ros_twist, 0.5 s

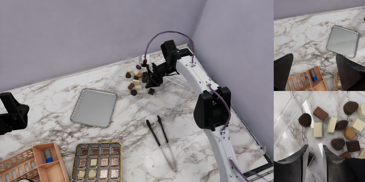R 566 -217 52, 23 75 -62, 95 -32 -3, 26. L 434 251 336, 89 -18 -42, -19 -98 1, 87. Camera 122 -9 765, 50 -18 -85, -33 -94 0

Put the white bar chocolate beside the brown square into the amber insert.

right_twist: {linear: {x: 0.006, y: 0.017, z: -0.022}, angular: {x: 0.03, y: 0.01, z: 0.00}}
right_gripper: {position: 0.030}
left_twist: {linear: {x: 0.000, y: 0.000, z: 0.000}, angular: {x: 0.00, y: 0.00, z: 0.00}}
left_gripper: {position: 0.087}
